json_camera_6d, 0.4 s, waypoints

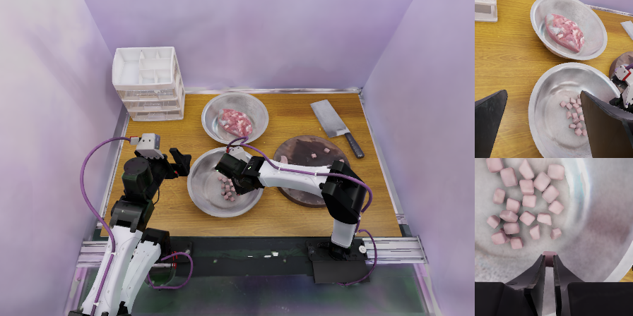R 20 109 967, -11 7 99, 92 -36 13, 9. L -196 -6 830, 24 -69 68, 94 -1 -34, 86. Camera 965, 0 -50 -87
{"right": {"position": [0.020, 0.109, 0.967], "rotation": [-0.366, -0.930, 0.026, 0.924, -0.360, 0.133], "gripper": 0.009}, "left": {"position": [-0.196, -0.006, 0.830], "rotation": [-0.241, -0.725, -0.646, 0.941, -0.011, -0.339], "gripper": 0.086}}

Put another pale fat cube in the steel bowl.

{"right": {"position": [-0.001, 0.121, 0.974], "rotation": [-0.430, -0.903, -0.002, 0.878, -0.419, 0.232], "gripper": 0.000}, "left": {"position": [-0.196, -0.006, 0.830], "rotation": [-0.241, -0.724, -0.646, 0.940, -0.009, -0.340], "gripper": 0.086}}
